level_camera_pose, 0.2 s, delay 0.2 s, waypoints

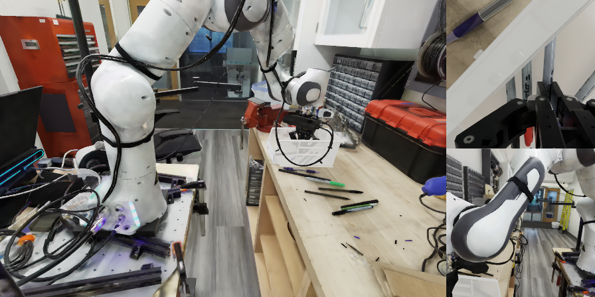R 348 437 832, -1 100 -2, -70 1 72, 10. Camera 469, 1 45 89, 100 -2 0
R587609458499600498430501572010

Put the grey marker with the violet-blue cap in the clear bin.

R588610458500600500429500570020
